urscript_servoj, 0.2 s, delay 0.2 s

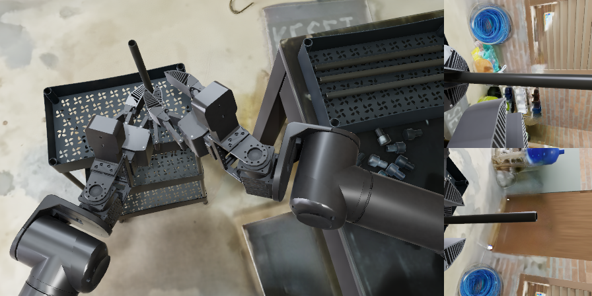R joints -36 -36 63 -115 -50 19 -28, 499 57 843, 77 59 -25, 61 -79 1, 40. L joints -1 24 -26 -109 21 16 10, 532 83 768, 91 -36 -21, -37 -93 0, 12. Camera 147 -4 1467, 35 -4 -94, -12 -99 0
servoj([-0.6302, -0.6314, 1.1065, -2.0089, -0.8740, 0.3287, -0.4864]) # right
rq_move(147) # right
servoj([-0.0136, 0.4243, -0.4563, -1.8996, 0.3660, 0.2869, 0.1700]) # left
rq_move(221) # left

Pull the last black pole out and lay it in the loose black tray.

servoj([-0.6747, -0.5224, 1.1296, -1.8535, -0.8117, 0.3025, -0.4388]) # right
rq_move(159) # right
rq_move(255) # left
